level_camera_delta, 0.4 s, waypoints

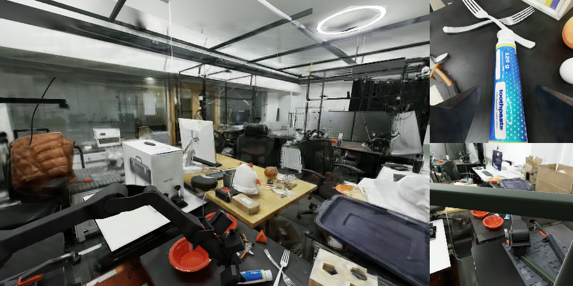R 88 547 508, 67 74 4, 5 1 -100, 64. Camera 595, 0 18 98, 100 0 0

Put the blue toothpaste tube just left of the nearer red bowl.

R525529501500500500501
